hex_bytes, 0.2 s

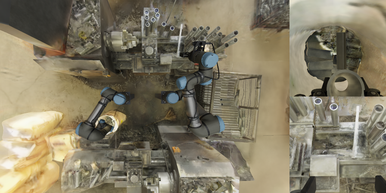R 357 793 323, -2 87 49, 100 1 2, 87. L -630 1550 -526, -5 100 -7, -78 1 62, 45. Camera 2137, 1 100 -4, 100 -1 0

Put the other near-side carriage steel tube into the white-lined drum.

80080080080080080000774B86AB14800800800EFC
